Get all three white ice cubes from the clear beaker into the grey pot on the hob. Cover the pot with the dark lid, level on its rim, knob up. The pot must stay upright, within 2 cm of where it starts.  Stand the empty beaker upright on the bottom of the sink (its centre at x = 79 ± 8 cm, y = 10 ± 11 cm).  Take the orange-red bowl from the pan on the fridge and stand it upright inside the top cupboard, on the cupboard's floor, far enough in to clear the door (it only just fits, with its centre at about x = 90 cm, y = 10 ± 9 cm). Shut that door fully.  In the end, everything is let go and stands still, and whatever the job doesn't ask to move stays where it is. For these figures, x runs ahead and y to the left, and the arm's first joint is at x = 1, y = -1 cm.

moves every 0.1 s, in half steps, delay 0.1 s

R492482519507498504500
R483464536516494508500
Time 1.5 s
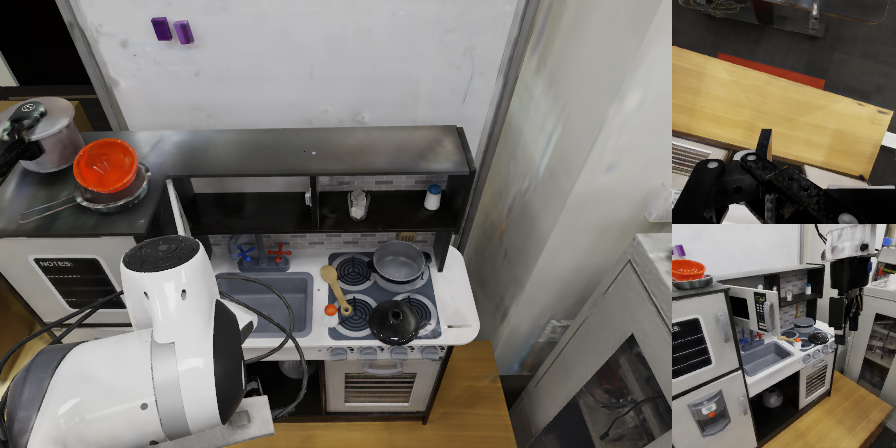C547 R456671299498599484404494473088e495589197

R468426573533488517500
R455396598545482524500
R445372613551480529500
R443364616554478532500
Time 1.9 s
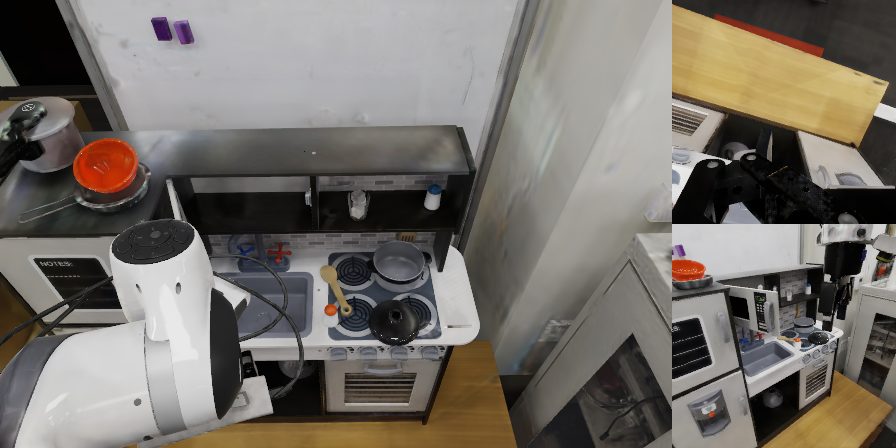C547 R451660311490599503406492466088e496589197

R442366621554478532500
R439374624554478532500
R438386628553478531495
R435398635551478529495
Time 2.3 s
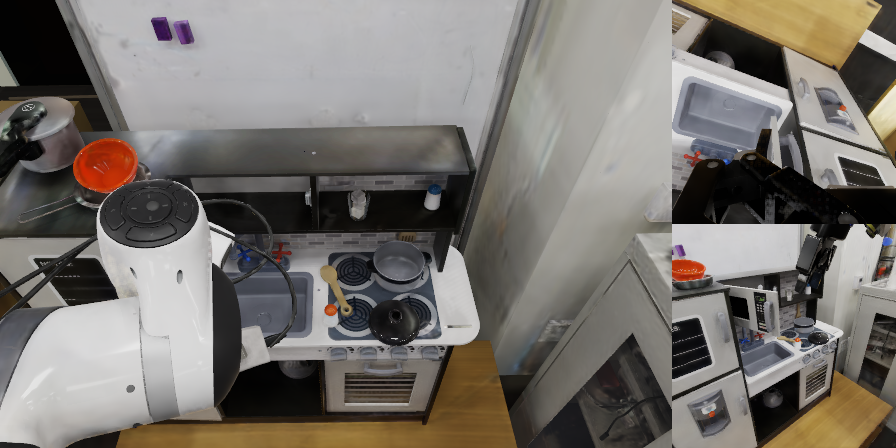C547 R443641329474592529412490454087e497589197

R433412644550478528491
R431422653548478527495
R428436662548478527489
R426444667546478525493
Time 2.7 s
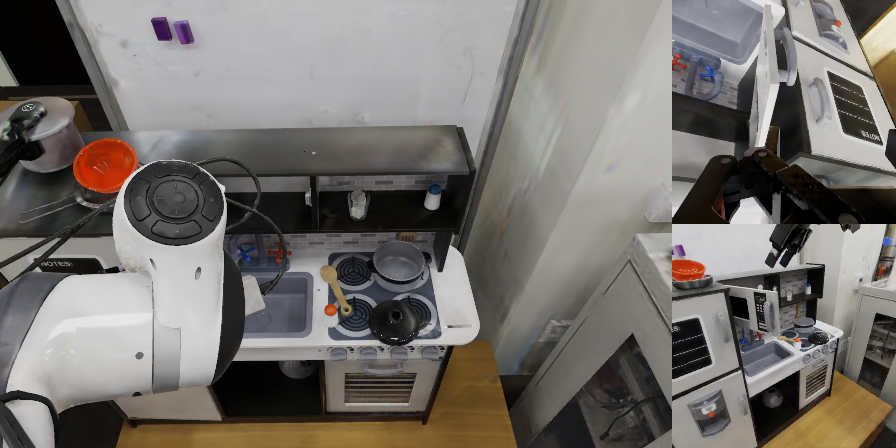C547 R433630348458578547418490443076e495589205

R423456675548478524486
R422462679549480522492
R419468685549482522484
R420470688549482522491
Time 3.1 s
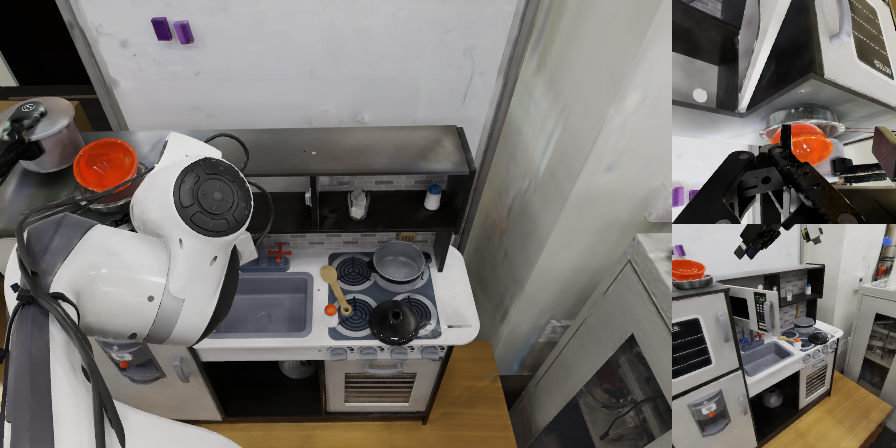C547 R423625371444559558425494434060e490590221

R419470692550484521483
R419468695550484521491
R440470648538490513493
R461474600526494509500
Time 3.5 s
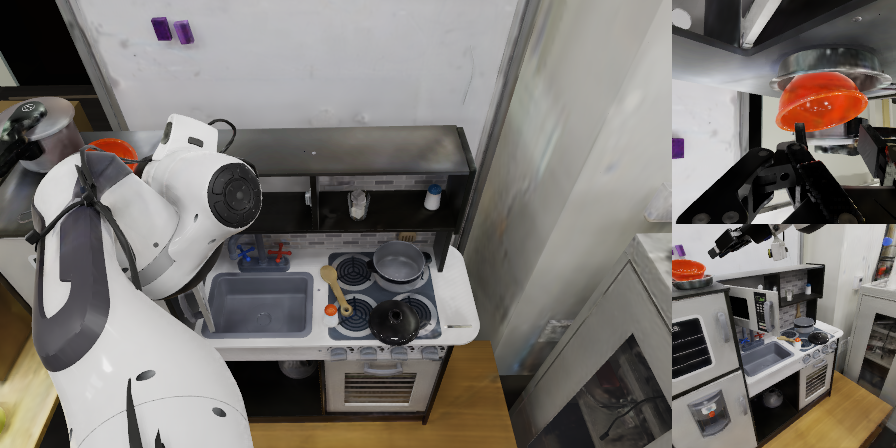C547 R412625393434540563431500427043e482596239

R483472558516498506500
R493466530512500505500
R496466517510500503500
R498472512507500504500
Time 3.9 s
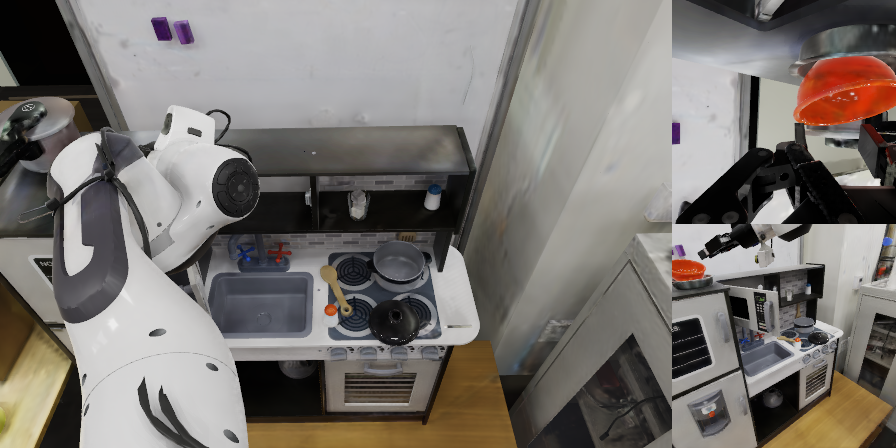C547 R410623399433536564432503427043e479600246

R498484509
R499496507
R501504506
R499506504
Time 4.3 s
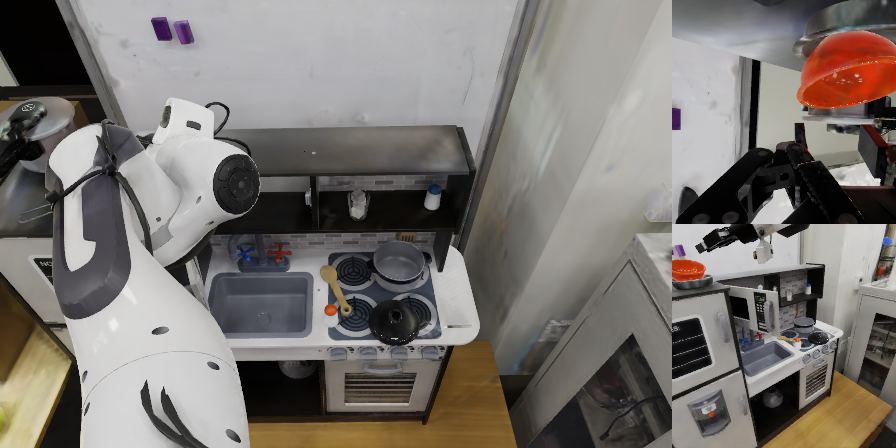C547 R410621400432534565432504427043e479600247

R499504502
hold
hold
hold
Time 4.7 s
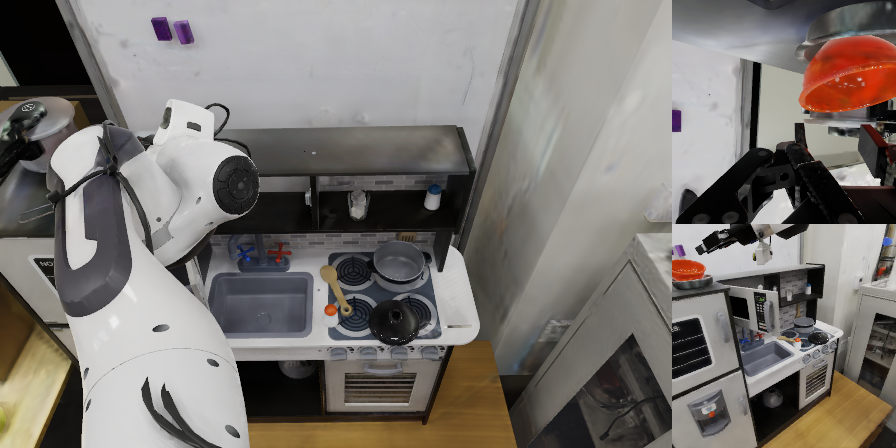C547 R410621401432534565432504427043e479601247

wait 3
R516496500503500500500
R530492501507502501500
R523506516508502499500
R510520526508502499500
R479540537
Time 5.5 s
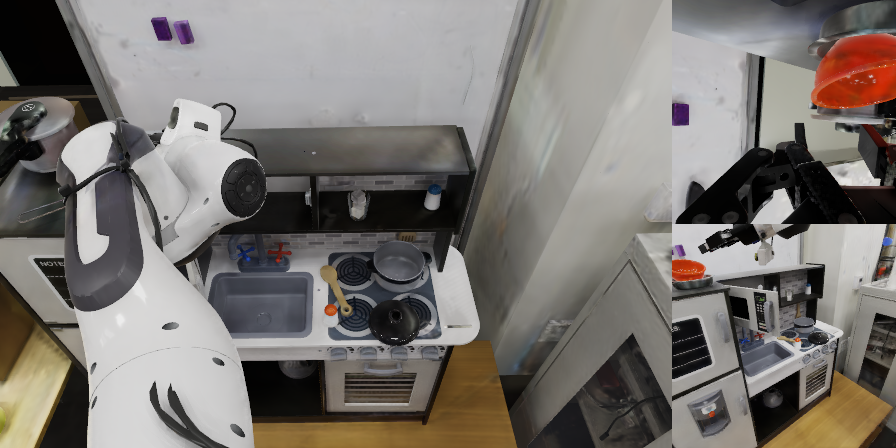C547 R413621403433532567431506428043e479602249

R457554552
R445554561
R442550566
R457530552
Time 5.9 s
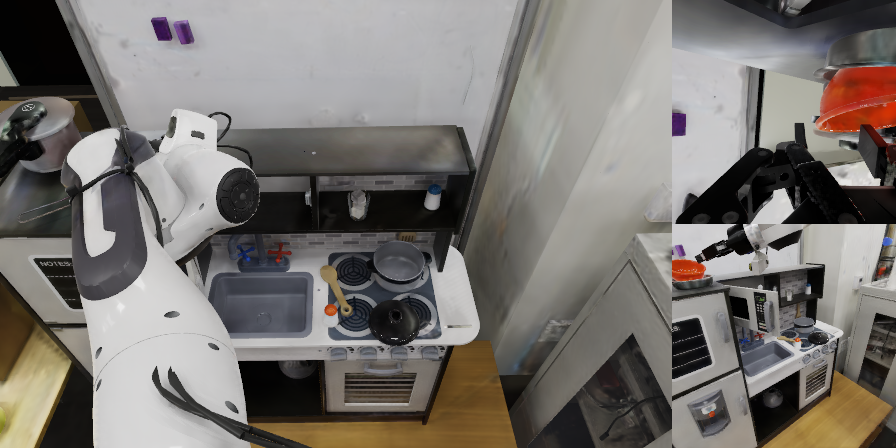C547 R407629409433532567431506428043e477606254

R472514537
R485500521
R491492511
R495490506
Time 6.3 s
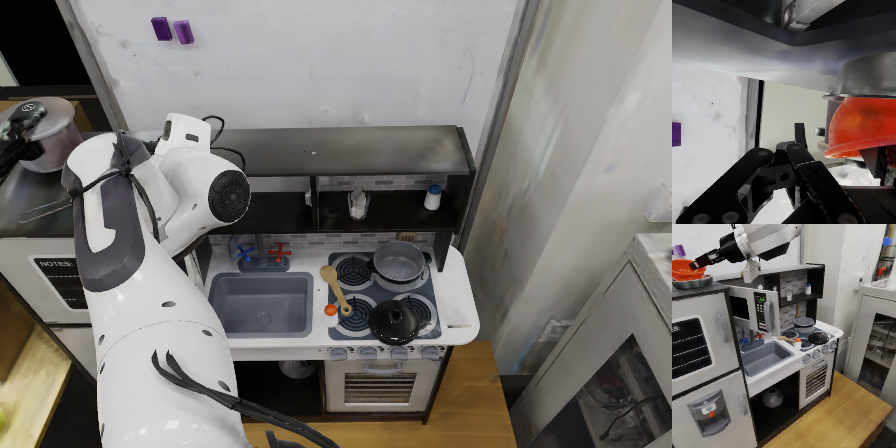C547 R404632413433531567431507428043e474610259

R495494503
R496500502
R496504502
R499506502498500499460
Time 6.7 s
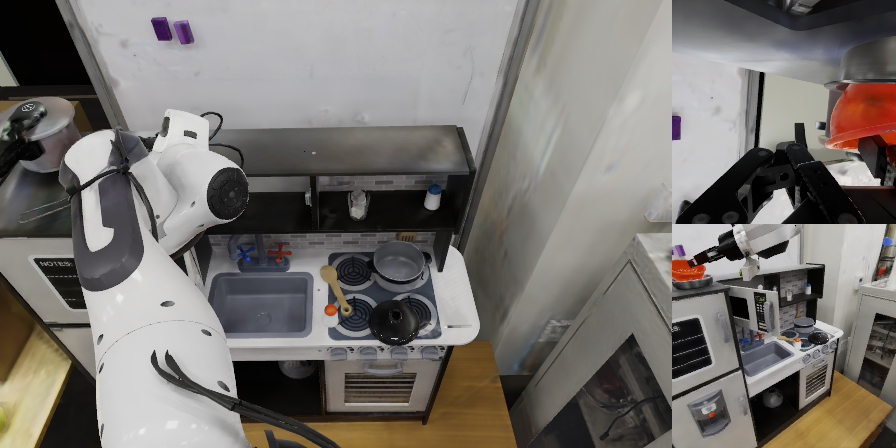C547 R404630413433530568431507428043e474610259

R502506501498500499460
R502502501498500499460
R503500500498500499469
R503498500498500499479
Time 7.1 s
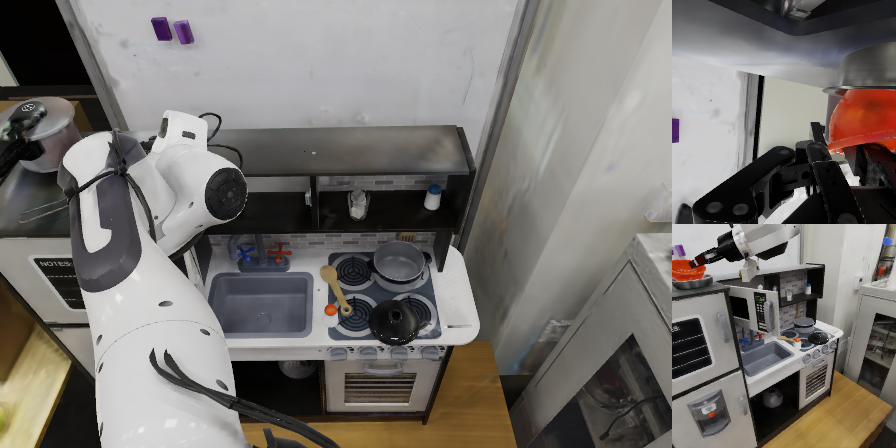C547 R404631413433531567431508428011e474611259

R503500500500500500489
R501500498500500500490
R498500499499500502490
hold
hold
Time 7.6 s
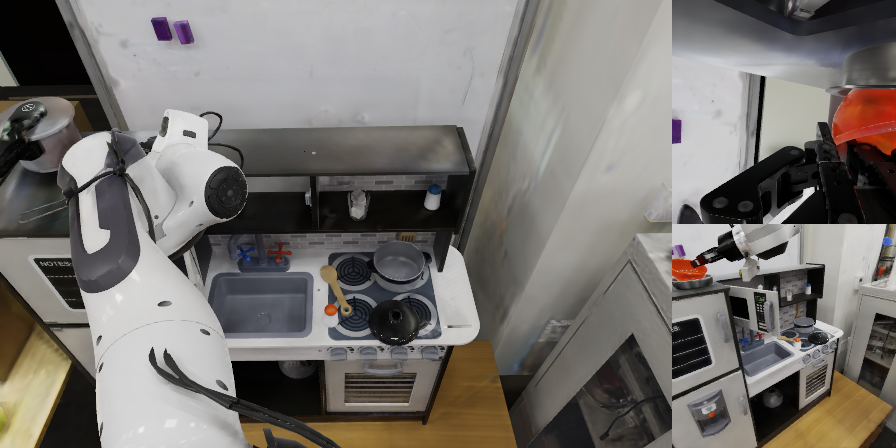C547 R404631413433531568431507428010e474611259

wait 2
R505484494
R509468489
R519438477
R529414465
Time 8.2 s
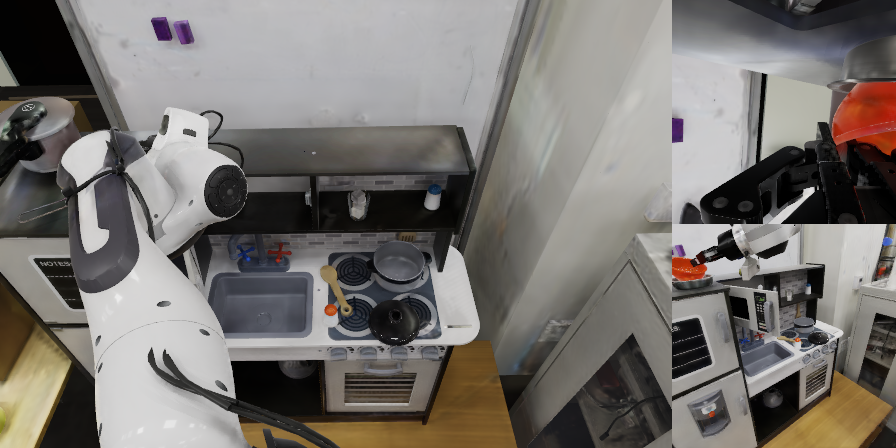C547 R405628414434531568430507429010e474610258

R562420453496504499490
R591440443491510498490
R626478436487518497490
R648508428483522496490
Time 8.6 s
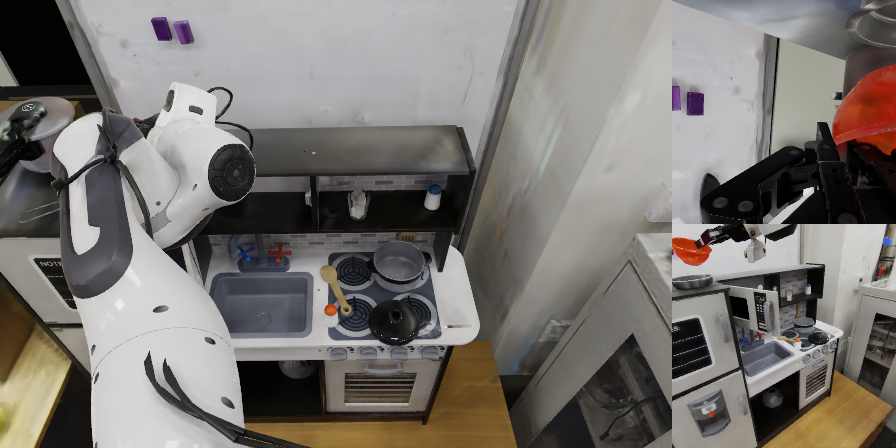C547 R415616411437530572426506433010e477605253

R662526424480526496490
R667532420480530496490
R659540421481530497490
R646546421481528497490
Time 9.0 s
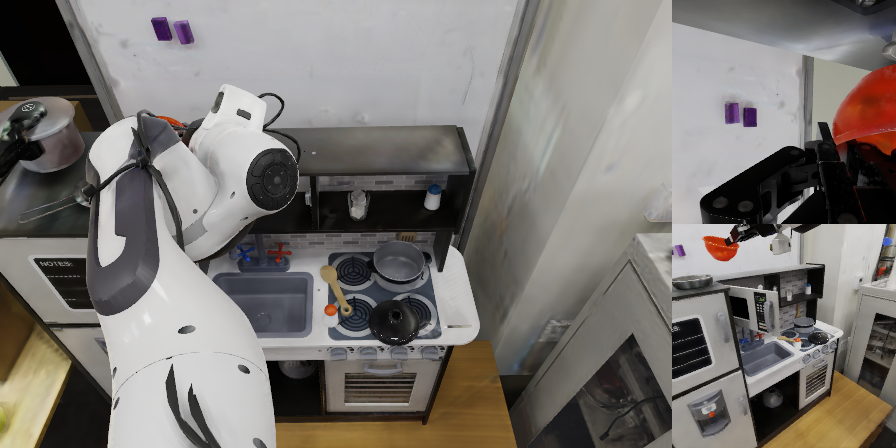C547 R439617406449536578417501445010e483598243

R622568427484524497490
R605584436484522497490
R577610447487518497490
R557628459488516498490
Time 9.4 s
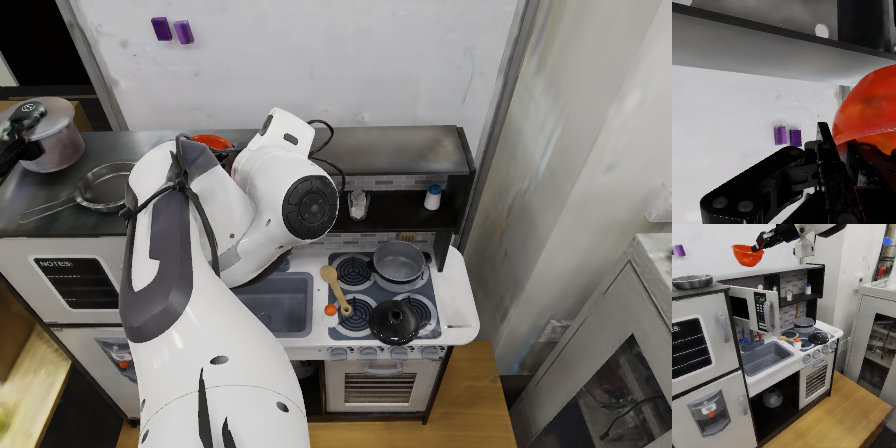C547 R456626400459542581410498456010e487594236

R536648470491512498490
R521660478495510496490
R512666489497508495490
R507670498497508495490
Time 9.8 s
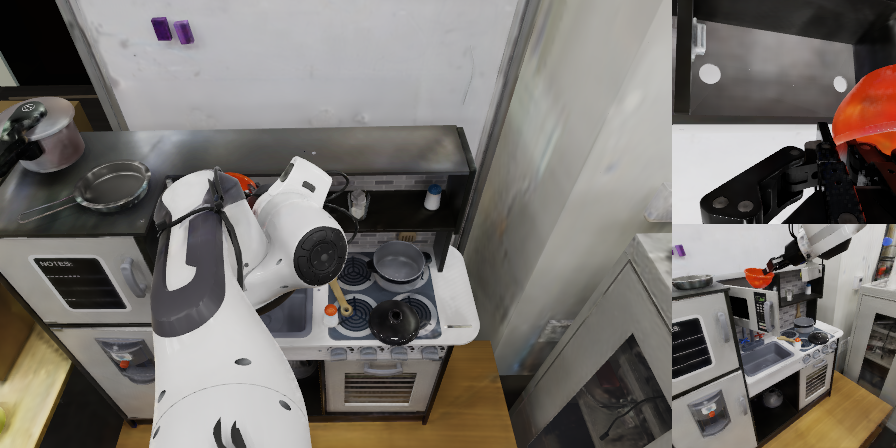C547 R461648398464545582408495462010e487595239

R508646538498506493490
R507622573501504493490
R505572572502502494490
R501536555505502497490
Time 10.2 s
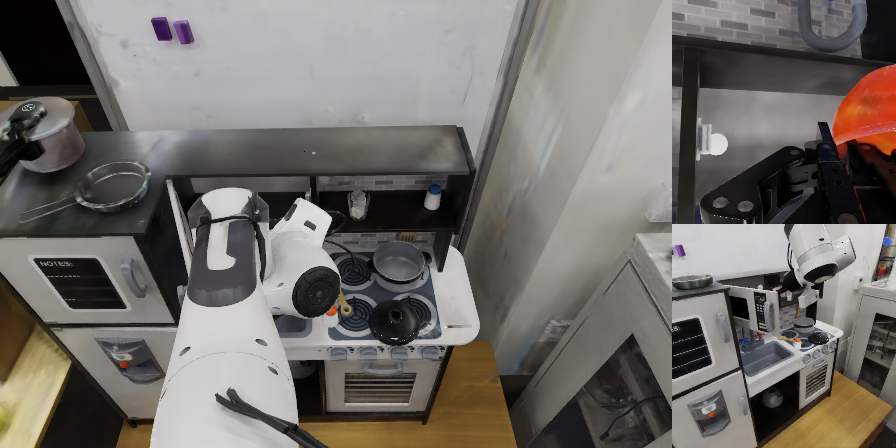C547 R462668403467548581407495464010e484600247

R499510533
R499494514
R499488504
R500492500
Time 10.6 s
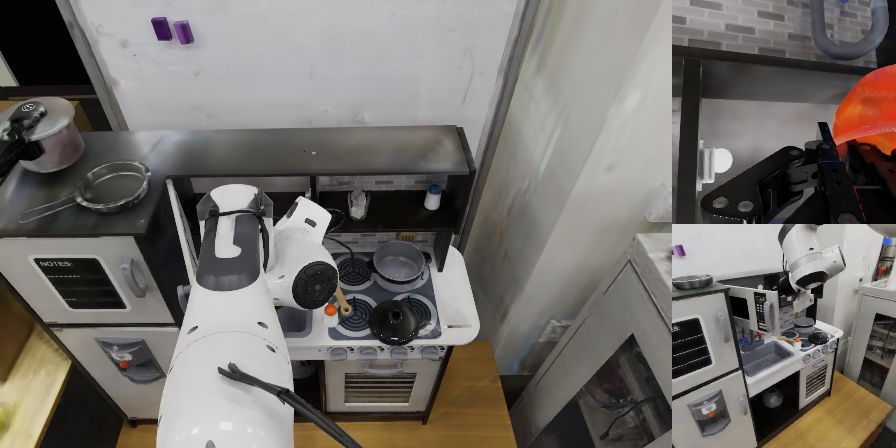C547 R462670407467547582406496465010e483603252

hold
R501502496
R501502496
hold
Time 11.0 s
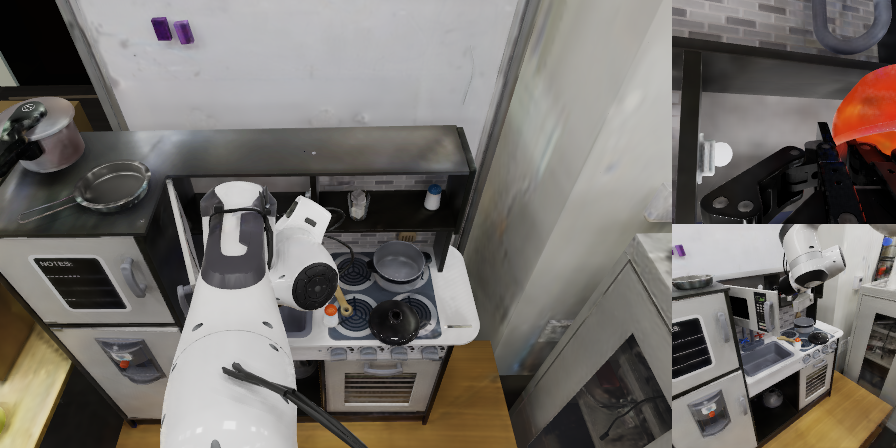C547 R462670407467546582406497465010e483603253

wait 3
R494500511498498499490
R488502524
R478502552501496496490
R466506578501496493490
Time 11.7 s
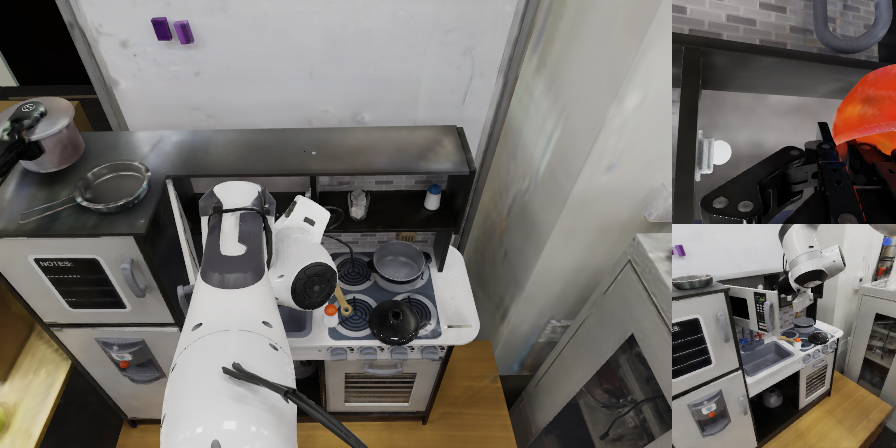C547 R461669408467546582407498464010e483605254

R458512600502496491490
R452518614502496491490
R452522614501496493490
R457522612501498493490
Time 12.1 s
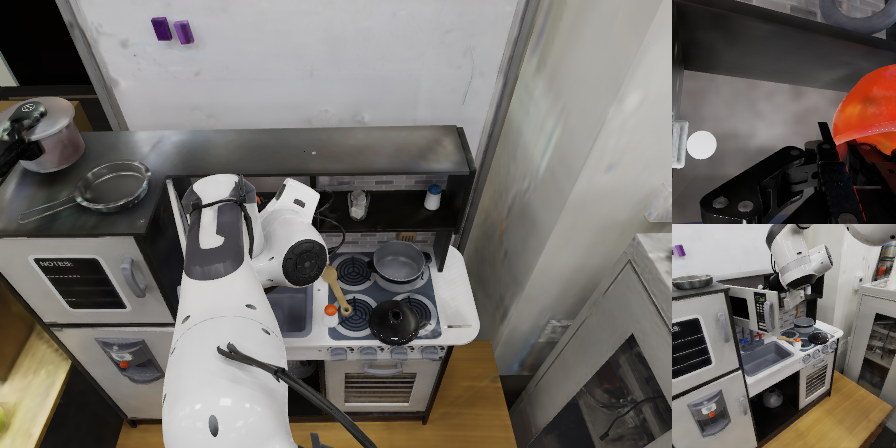C547 R456669420466546582408502461010e480611261

R466524597
R474524582
R481520557
R485512537
